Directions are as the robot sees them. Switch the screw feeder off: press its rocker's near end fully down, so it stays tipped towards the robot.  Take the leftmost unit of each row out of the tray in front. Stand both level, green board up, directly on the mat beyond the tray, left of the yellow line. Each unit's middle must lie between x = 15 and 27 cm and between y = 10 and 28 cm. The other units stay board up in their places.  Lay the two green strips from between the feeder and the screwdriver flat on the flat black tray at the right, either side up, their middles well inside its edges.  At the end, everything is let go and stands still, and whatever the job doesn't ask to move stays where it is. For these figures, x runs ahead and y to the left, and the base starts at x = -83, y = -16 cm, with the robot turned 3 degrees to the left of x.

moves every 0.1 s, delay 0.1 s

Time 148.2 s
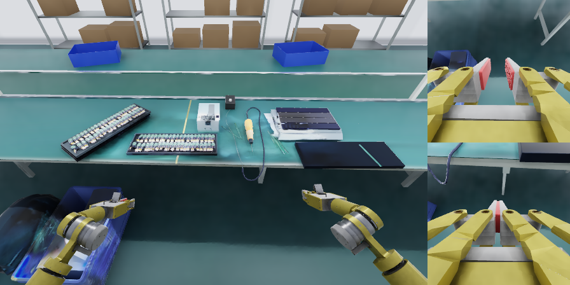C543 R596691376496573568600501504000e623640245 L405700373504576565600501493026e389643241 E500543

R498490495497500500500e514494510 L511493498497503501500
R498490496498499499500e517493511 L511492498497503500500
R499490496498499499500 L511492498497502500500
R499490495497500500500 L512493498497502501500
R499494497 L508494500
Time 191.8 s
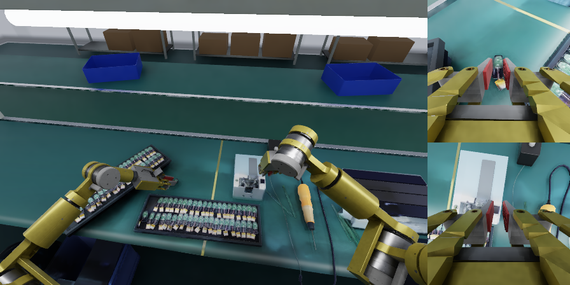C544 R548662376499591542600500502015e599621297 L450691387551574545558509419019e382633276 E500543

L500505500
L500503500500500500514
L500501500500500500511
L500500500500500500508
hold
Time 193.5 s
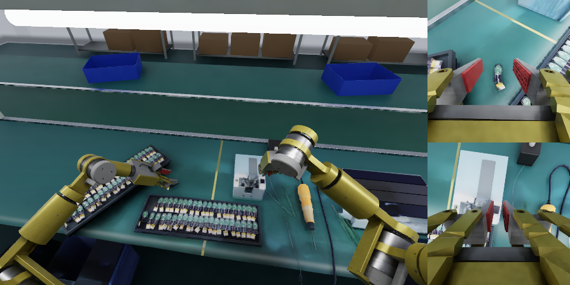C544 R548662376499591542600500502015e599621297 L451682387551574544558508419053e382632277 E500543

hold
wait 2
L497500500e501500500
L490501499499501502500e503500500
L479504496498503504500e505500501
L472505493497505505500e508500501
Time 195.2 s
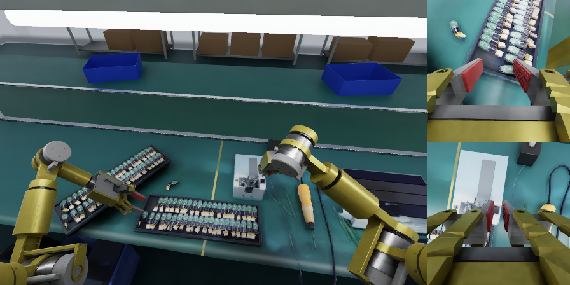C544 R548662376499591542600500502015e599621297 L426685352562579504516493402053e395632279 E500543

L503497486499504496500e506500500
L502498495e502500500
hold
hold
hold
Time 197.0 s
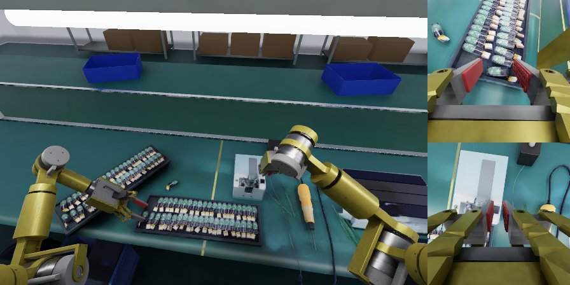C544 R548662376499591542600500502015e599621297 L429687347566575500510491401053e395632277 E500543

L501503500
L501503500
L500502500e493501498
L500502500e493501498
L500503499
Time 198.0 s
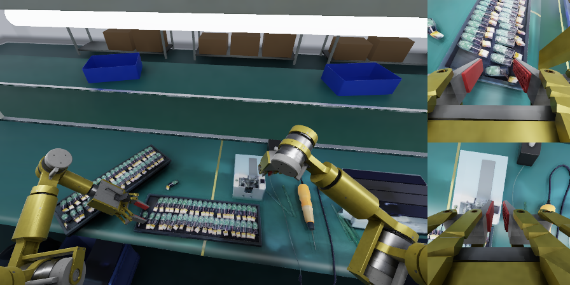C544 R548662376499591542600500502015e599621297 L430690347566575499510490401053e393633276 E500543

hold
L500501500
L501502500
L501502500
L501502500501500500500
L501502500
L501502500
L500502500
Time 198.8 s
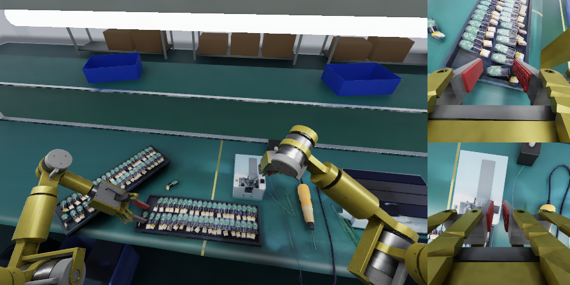C544 R548662376499591542600500502015e599621297 L430691347566575500510491401053e393633276 E500543

L500502500
L501502500
L501502500
L501502500
Le495501498
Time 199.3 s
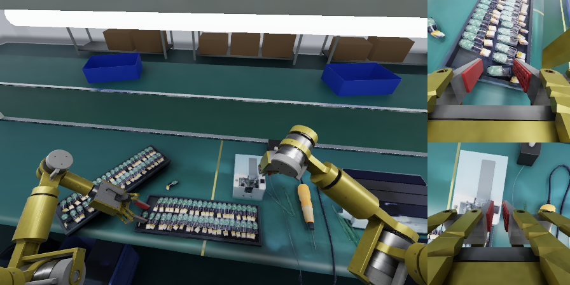C544 R548662376499591542600500502015e599621297 L430691348566575500510491401053e393633276 E500543

Le495501498
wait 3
L500501500
hold
L500500500500500500495
L500500500500500500495
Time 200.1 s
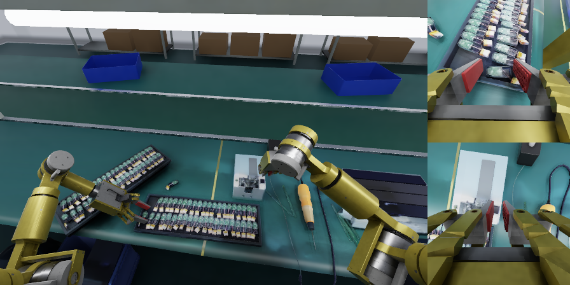C544 R548662376499591542600500502015e599621297 L430692348566575500510491401053e392633276 E500543

L500501500500500500495
L500500500500500500495
L500500500500500500495
L500500500500500500495
L500500500500500500495
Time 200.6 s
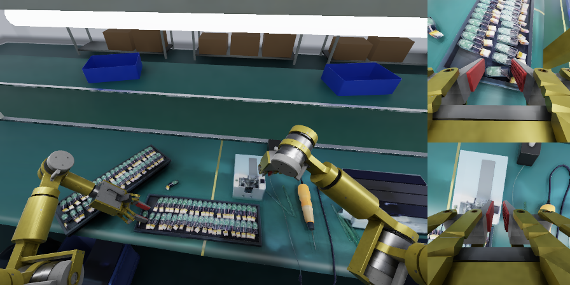C544 R548662376499591542600500502015e599621297 L430692348566575500510491401046e392633276 E500543

L499500500500500500495
L500500500500500500495
L500494500500500500508
L500488500
L500486501
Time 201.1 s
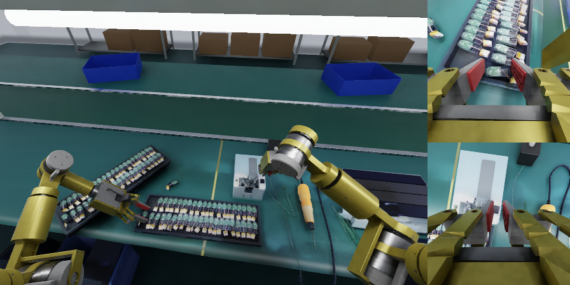C544 R548662376499591542600500502015e599621297 L430691347566575500510491401046e392633276 E500543

L500486501
L500485501
L500485501
L500486501
L500486500
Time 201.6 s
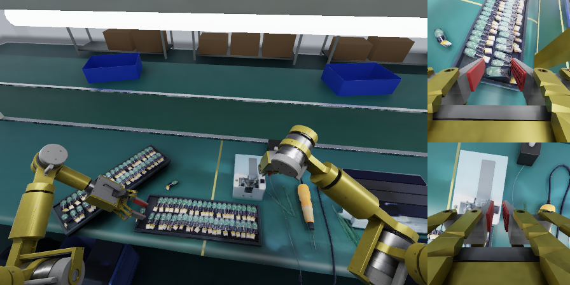C544 R548662376499591542600500502015e599621297 L430684347566575500510490401046e393632277 E500543

L500492500
L500497501
hold
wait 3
L504500504e501499501
L514502515500497500500e503497506
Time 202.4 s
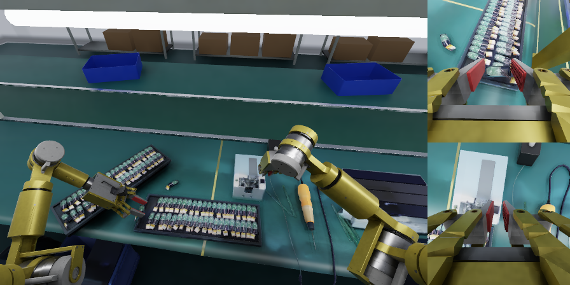C544 R548662376499591542600500503015e599621297 L430681348566575500510491401046e393632278 E500543

L527503529500495499500e505493511
L538504538499494499500e506489517
L544504545499492499500e508485521
L547505547500492499500e510483523
L546506546500491500500e510481523
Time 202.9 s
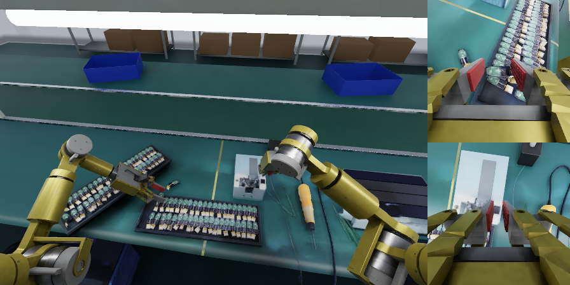C544 R548662376499591542600500502015e599621297 L447683367567574508522490403046e396627286 E500543

L542507543500491501500e509480522
L535507538500491502500e509481520
L526506532500492502500e508483517
L519505524501495501500e507486513
L510503514501497501500e504492507
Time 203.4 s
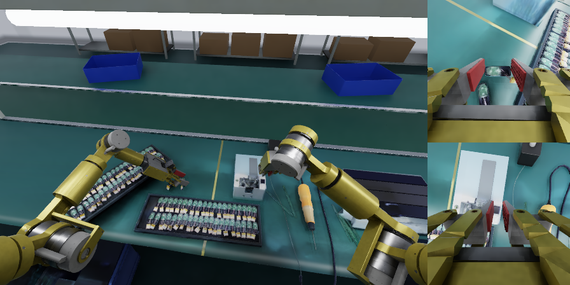C544 R548662376499591542600500502015e599621297 L465687388563575519539490408046e400618296 E500543

L504500504e501498502
hold
hold
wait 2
L500506500500500500504
L500512500
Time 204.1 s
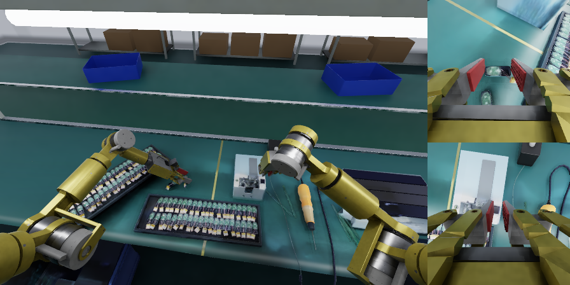C544 R548662376498591542600500502015e599621297 L467687390562575521541491409046e401616297 E500543

L500514500
L500509500
L500505500
L500504500e492499502
L500502500500500500514e492499501
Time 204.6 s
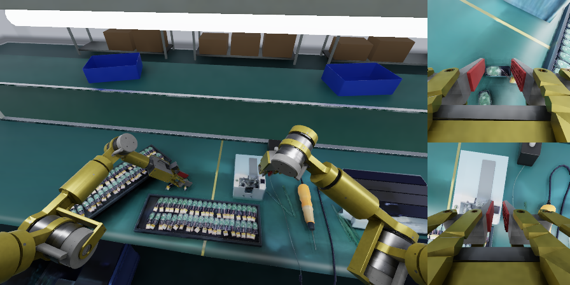C544 R548662376499591542600500502015e599621297 L468692390563575520540491409046e401616298 E500543

L498502500500500500512
L500500500500500500510
hold
hold
hold
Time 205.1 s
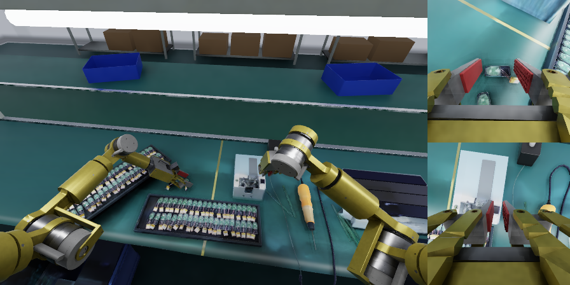C544 R548662376498591542600500502015e599621297 L468693390563575520540491409055e400615298 E500543

hold
L500494500
L500488500
L500489500
L500489500500500500509
L500487500500500500509
L500486500500500500507e491499501
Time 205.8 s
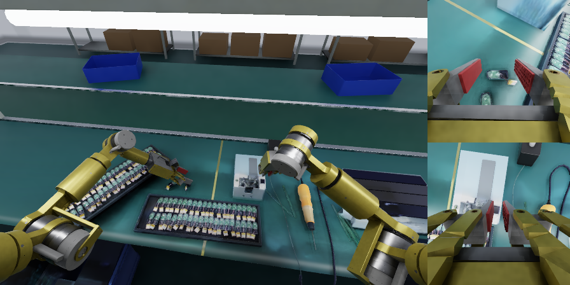C544 R548662376498591542600500502015e599621297 L468687391563575520540491409059e399616298 E500543

L500486500e490499501
L499487500
L499489501
L500488501
L500487500
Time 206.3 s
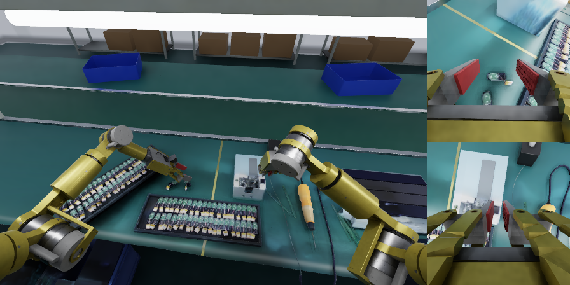C544 R548662376498591542600500502015e599621297 L468681390563575520541491409063e396615298 E500543

L500486500
L500486500
L500485501
L500485501e492496503
L500486500e492496503
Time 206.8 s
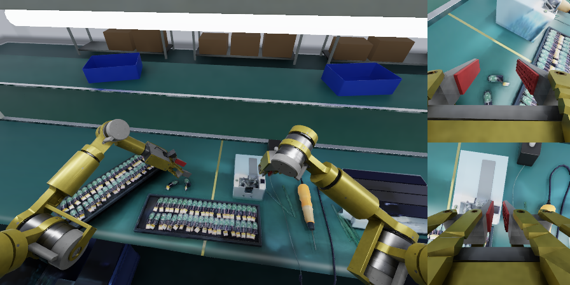C544 R548662376499591542600500502015e599621297 L468673390563575520541490409063e395615299 E500543

L499489500
L500495500
L500499500
L500500500
hold
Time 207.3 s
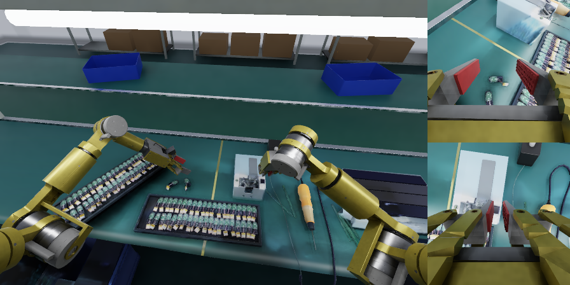C544 R548662376498591542600500502015e599621297 L468670390563575520541491409063e394613300 E500543

R508506501497500499500e501499501
R529522500491499496500e504498502
R549539496483499495500e507497502
R557549487478499496500e507496502
R552547478477498500500e507496502
R539538474479498504500e507497501
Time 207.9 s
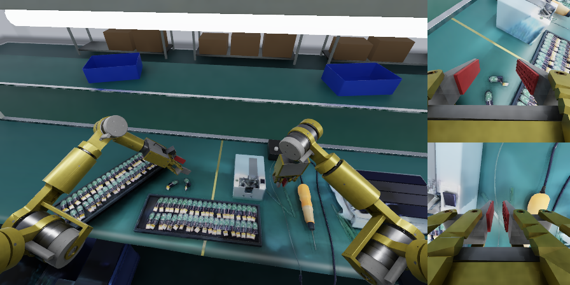C544 R567680372503599516600496507015e601620298 L468670390563575520541491409063e394613300 E500543

R522523482487499504500e504498501
R507508493495500502500e501499500
R501501499
hold
hold
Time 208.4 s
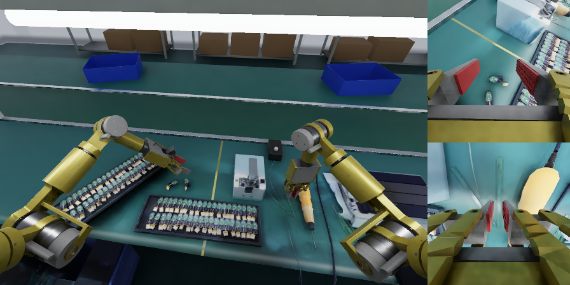C544 R576688367500600500600500509015e603619298 L468670390563575520541491409063e394613300 E500543

hold
R500503500
R500506500
R500506500
R501506500500501500500e512497502
R501505501e514496503
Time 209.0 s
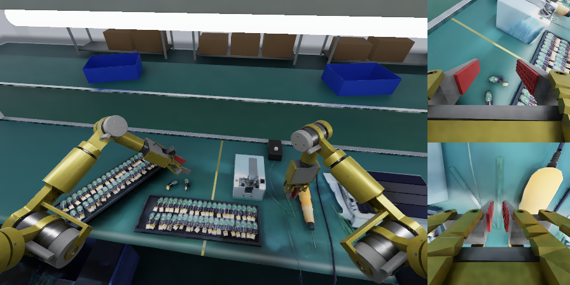C544 R576690367499600500600501509015e603619298 L468670390563575520541491409063e394613300 E500543

R503505501
R501504501
R501503500
R500503500
R500503500e509497502
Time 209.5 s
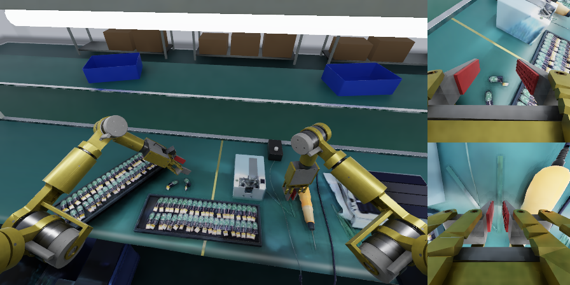C544 R576692367499600500600501509015e606618299 L468670390563575520541491409063e394613300 E500543

R500503500e510496503
R503502501
R501502500
R500502500
R500503501
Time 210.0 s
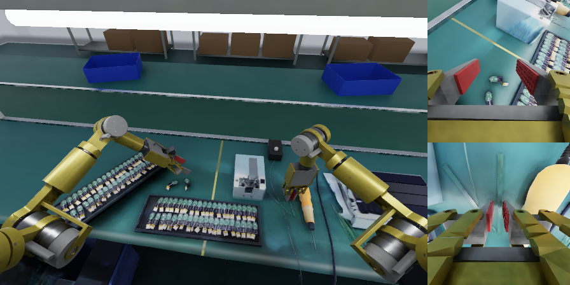C544 R576693367499600500600501509015e608617299 L468670390563575520541491409063e394613300 E500543

R500503500500501500500
R501502500e507497502
R501502501e508496503
R502502501
R500502500
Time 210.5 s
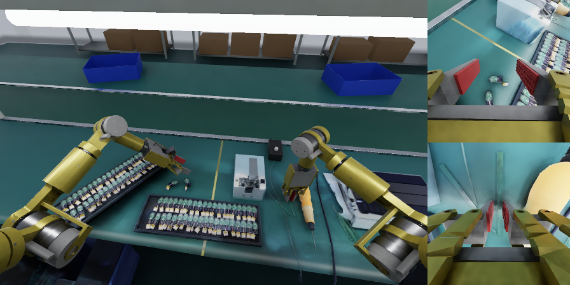C544 R576695367499600500600501508015e610617300 L468670390563575520541491409063e394613300 E500543

R500502500
hold
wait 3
R501501500
R501502500
R501502500
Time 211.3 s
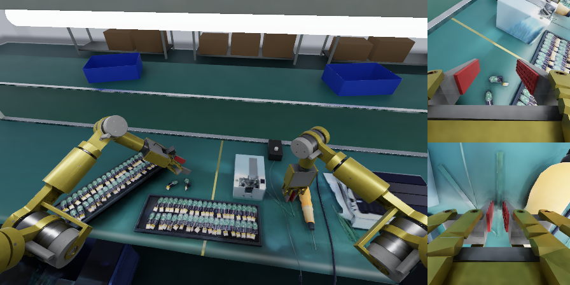C544 R576695367499600500600501508015e610617300 L468670390563575520541491409063e394613300 E500543

R502502500
hold
R501501500
R500502500e506497502
Re506496502
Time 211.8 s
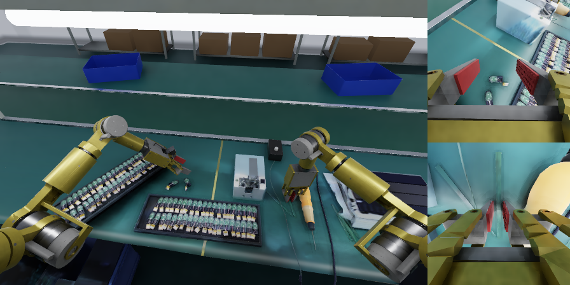C544 R576696367499600500600501508015e610617300 L468670390563575520541491409063e394613300 E500543

R502501500
R501501500
hold
hold
hold
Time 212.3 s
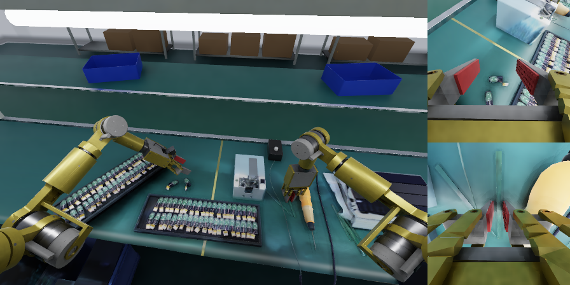C544 R576696368499600500600501507015e612616300 L468670390563575520541491409063e394613300 E500543

hold
hold
R500499500
R500499500500500500493
R501500500500500500493
R501500500500500500494
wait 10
R500499500
hold
R500499500
R500496500
R500494500
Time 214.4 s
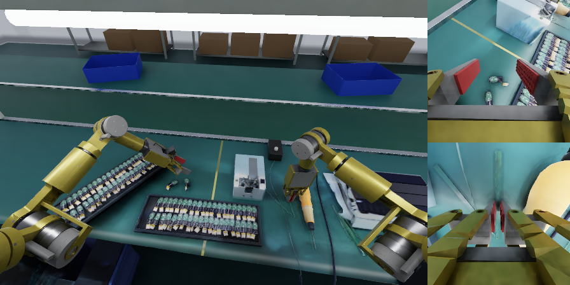C544 R577696367499600500600501507007e612616301 L468670390563575520541491409063e394613300 E500543

R500490500
R500487500e506493504
R499486501e506493505
R501485501
R500485501
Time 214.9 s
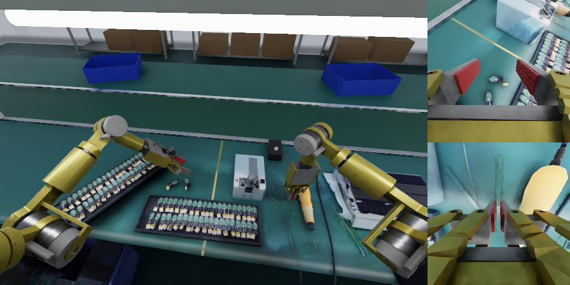C544 R577691367499600500600501508007e614614302 L468670390563575520541491409063e394613300 E500543

R500485501
R500487500
R499493500
R499498500
hold
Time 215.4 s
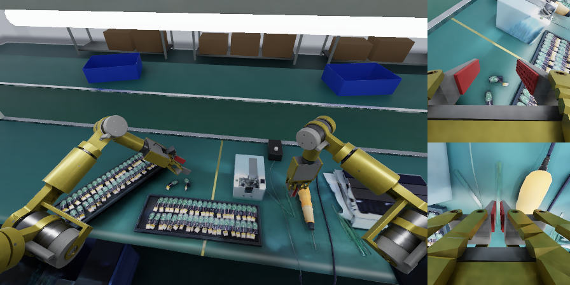C544 R577685367499600500600501508007e614612303 L468670390563575520541491409063e394613300 E500543

hold
R500504500500500500510
R500508500500500500510
R500509500500500500508
R500508500
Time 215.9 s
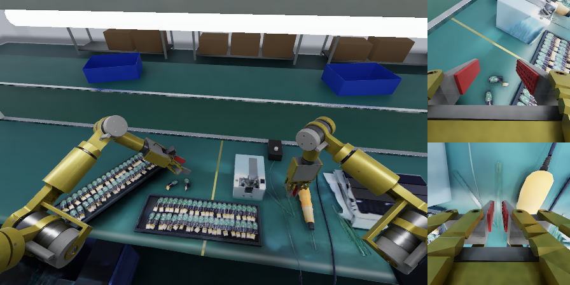C544 R577687367499600500600501507014e614612303 L468670390563575520541491409063e394613300 E500543

R500507499
R501506499
R501506500
R500505500
R500505500
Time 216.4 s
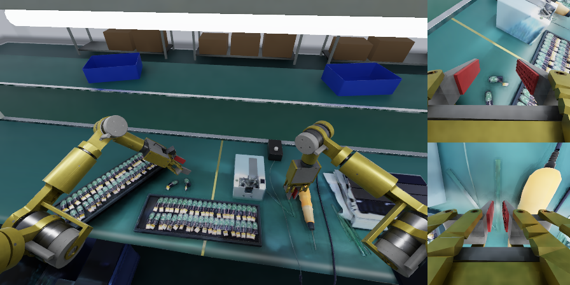C544 R577690367499600500600501507015e614613302 L468670390563575520541491409063e394613300 E500543

R500504500
R500504500
R500503500
R500503500
R500503500
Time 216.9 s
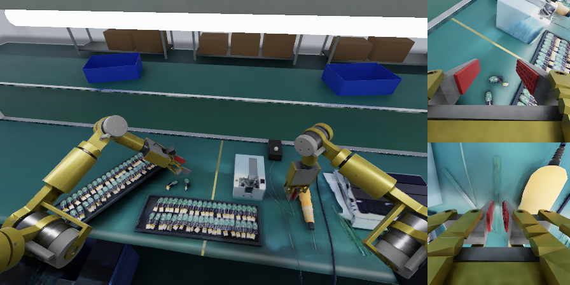C544 R577692368499600500600501507015e614614302 L468670390563575520541491409063e394613300 E500543

R500502500
R500502500
R500502500
R500503499
R500503500
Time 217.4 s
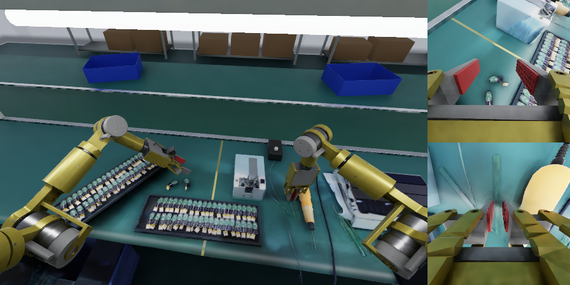C544 R577694368499600500600501507015e614614301 L468670390563575520541491409063e394613300 E500543

R500502500
R500502500
R500502500
R500502500
R500502500
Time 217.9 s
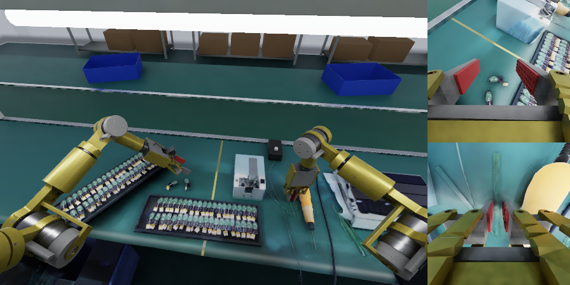C544 R577695368499600500600501507015e614614301 L468670390563575520541491409063e394613300 E500543

Re504497502
Re504497502
hold
hold
hold
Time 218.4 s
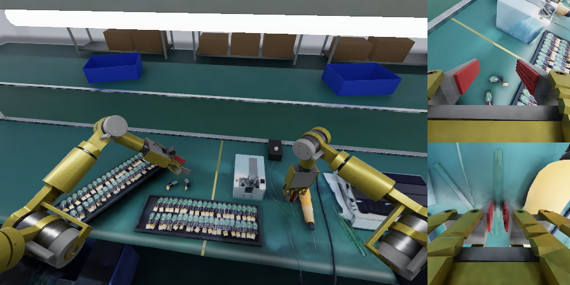C544 R577696367499600500600501508015e614614301 L468670390563575520541491409063e394613300 E500543

R500501500
R500502500
R500502500
R500502500
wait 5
R499501500
hold
hold
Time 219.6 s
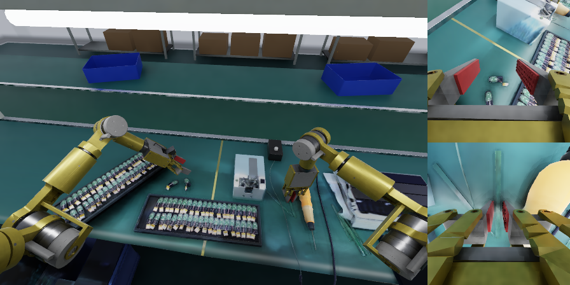C544 R577696367499600500600501508015e614614301 L468670390563575520541491409063e394613300 E500543

hold
hold
R501500500500500500493
R501500500500500499493
R500500500500500500495
hold
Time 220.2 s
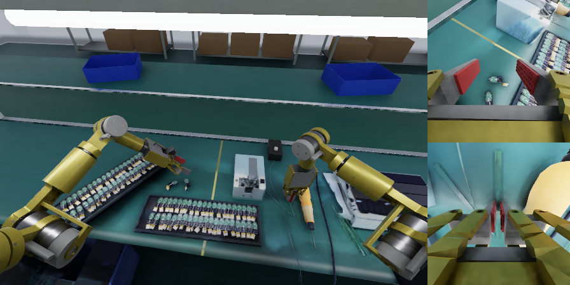C544 R576696368499600501600501508007e614614301 L468670390563575520541491409063e394613300 E500543

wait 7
R500499500
hold
R500499500
hold
R500498500
R500496500
R500494500
R500490500
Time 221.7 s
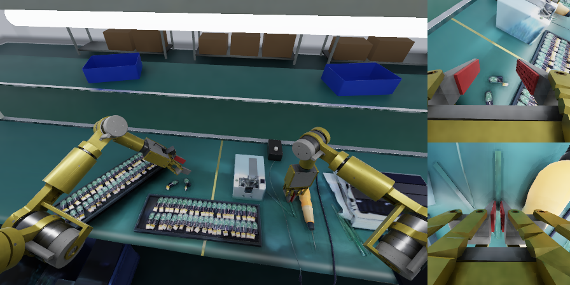C544 R577696367499600500600501508007e614614301 L468670390563575520541491409063e394613300 E500543

R500487500
R500485501
R499485501
R499485501
R500485500
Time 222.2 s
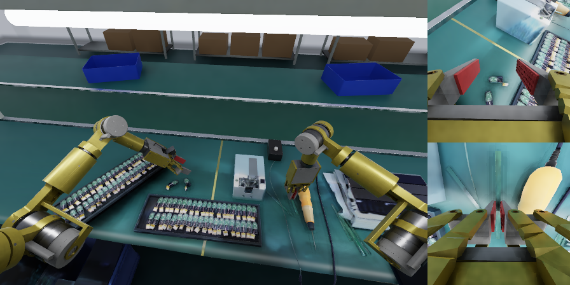C544 R577690367499600500600501508007e615613302 L468670390563575520541491409063e394613300 E500543

R500487500
R500493501
hold
hold
hold
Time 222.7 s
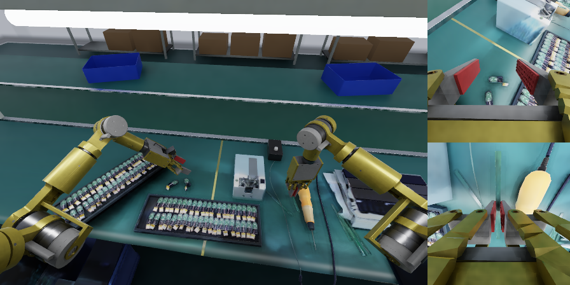C544 R577685367499600500600501508007e616611303 L468670390563575520541491409063e394613300 E500543

hold
R504496497499504500500e502501499
R516486490497512502500e511502495
R532472481495522505500e522503490
R547459473494530507500e531504485
R558451468494533506500e535503481
R565447464495533504500e535501480
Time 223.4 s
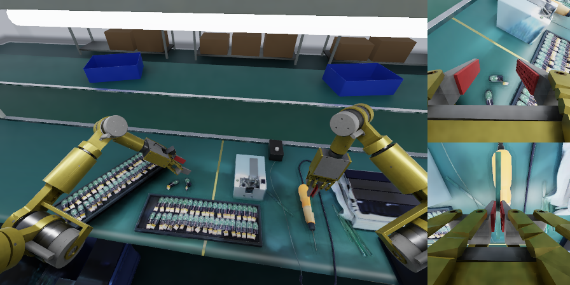C544 R593671357491599493595507471007e625612299 L468670390563575520541491409063e394613300 E500543

R565448461497531503500e533501479
R559455462499527501500e528500480
R547466468500521499500e522499484
R529480479500513499500e513499490
R511493492500505500500e505499496
